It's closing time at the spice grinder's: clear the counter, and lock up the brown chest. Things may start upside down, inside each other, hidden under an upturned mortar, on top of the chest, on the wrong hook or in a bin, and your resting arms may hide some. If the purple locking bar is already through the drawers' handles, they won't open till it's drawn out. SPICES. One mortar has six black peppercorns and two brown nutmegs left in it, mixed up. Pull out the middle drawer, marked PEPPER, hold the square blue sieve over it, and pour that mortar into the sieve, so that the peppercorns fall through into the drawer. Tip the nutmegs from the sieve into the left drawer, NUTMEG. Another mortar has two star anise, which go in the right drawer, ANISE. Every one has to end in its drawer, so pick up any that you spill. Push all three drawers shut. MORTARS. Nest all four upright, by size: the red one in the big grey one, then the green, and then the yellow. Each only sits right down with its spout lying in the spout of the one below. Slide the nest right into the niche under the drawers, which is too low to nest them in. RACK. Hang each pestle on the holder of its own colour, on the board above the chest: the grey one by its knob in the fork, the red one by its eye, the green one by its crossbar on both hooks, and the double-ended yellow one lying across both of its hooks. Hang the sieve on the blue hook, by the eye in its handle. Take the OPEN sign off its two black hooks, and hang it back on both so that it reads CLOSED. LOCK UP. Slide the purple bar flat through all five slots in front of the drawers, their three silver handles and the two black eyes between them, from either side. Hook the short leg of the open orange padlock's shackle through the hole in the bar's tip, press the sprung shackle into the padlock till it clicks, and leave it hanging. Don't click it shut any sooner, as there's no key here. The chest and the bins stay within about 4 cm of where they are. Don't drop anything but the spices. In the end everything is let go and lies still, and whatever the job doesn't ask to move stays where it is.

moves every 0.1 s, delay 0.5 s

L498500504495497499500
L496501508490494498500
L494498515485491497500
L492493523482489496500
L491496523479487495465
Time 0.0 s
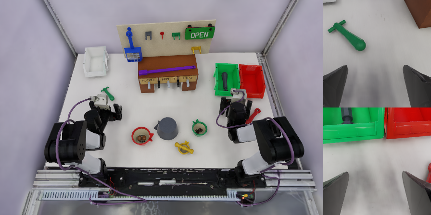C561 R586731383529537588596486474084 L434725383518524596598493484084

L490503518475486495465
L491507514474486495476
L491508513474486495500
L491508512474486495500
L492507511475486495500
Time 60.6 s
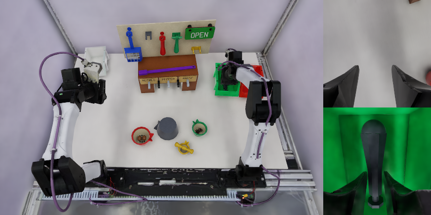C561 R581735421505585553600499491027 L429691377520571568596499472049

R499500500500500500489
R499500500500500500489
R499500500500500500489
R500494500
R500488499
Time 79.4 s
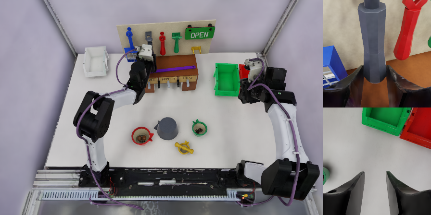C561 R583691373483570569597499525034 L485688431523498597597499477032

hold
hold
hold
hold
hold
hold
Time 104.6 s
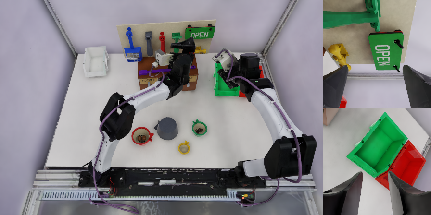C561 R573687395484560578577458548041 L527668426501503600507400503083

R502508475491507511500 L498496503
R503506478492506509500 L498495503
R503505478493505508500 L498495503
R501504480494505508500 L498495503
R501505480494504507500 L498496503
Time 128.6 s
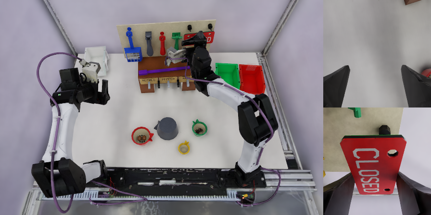C561 R538664431491500600498400500064 L430689376522570568596495474078

R509493504502503503490 L501504498
R508493502502503503490
R508492501502503503490
R507492501503503503490
R507492501503503503490
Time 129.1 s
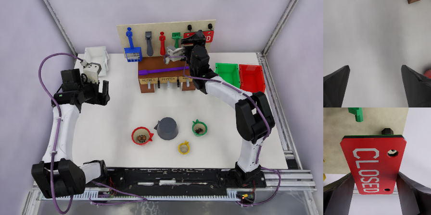C561 R538665434492501600498400501064 L430691375520571568597497474078

R507493501502503502490
R506493501502502502490
R504495500502502502490
R502497499
R500498499
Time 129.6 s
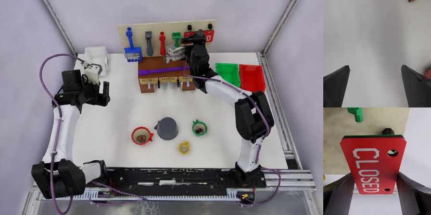C561 R539665435493501600498400501064 L430691375520571568596498474078

R499498499
hold
hold
hold
hold
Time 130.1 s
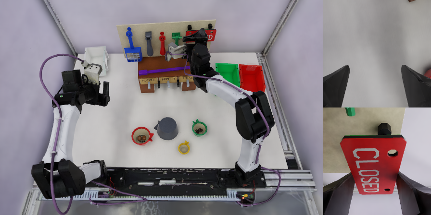C561 R540664435496500600500400500064 L430691375520571568596498474078

hold
hold
R500502502
R501502504
R501502506500499499490
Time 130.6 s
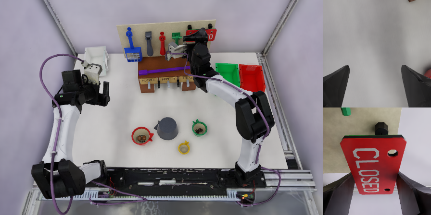C561 R541663435496499600501400499064 L430691375520571568596498474078

R500502507
R500500506
R500497505
R499494503
R498494502
R498494502
R498495502
R499495502
R499498502
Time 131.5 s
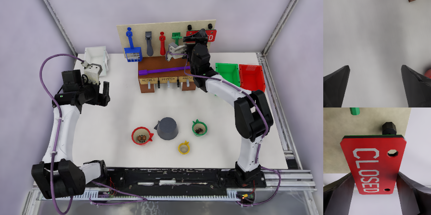C561 R541665436497500600500400500064 L430691375520571568596498474078

hold
hold
hold
hold
hold
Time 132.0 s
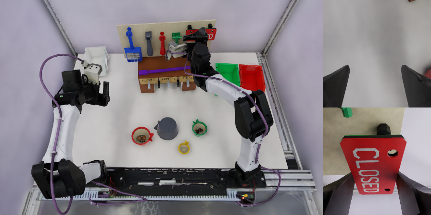C561 R541663437496498600501400498064 L430691375520571568596498474078

hold
R500500501
R500501502
R501503503
R501504503
R501505505
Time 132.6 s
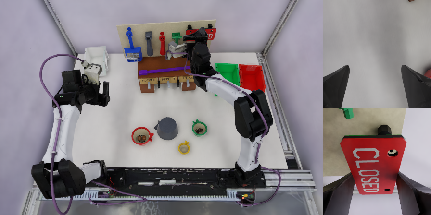C561 R541664437495499600501400499064 L430691375520571568596498474078

R500504507
R500503507
R500504508
R500504508
R500502509
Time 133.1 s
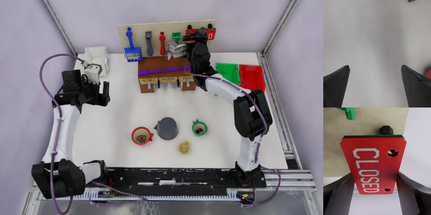C561 R541664438495499600500400499064 L430691375520571568596498474078

R500502506
R500502503
R500502501
R500502501
R500502501
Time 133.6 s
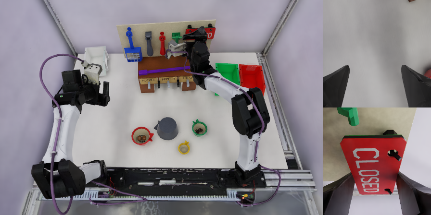C561 R541665440495498600500400498064 L430691375520571568596498474078

R500502500
R500503500
R500504500
R500503500
R500503500
R500503500
